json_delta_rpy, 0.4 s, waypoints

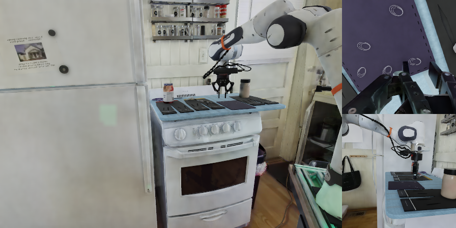R 512 458 89, 0 0 -100, -15 99 0, 34. Camera -641 331 311, 88 37 -28, 38 -92 -4

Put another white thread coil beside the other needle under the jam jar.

{"arm": {"position": {"x": 0.8, "y": -0.4, "z": -35.8}, "rotation": {"roll": -0.2, "pitch": 0.1, "yaw": -0.1}}}
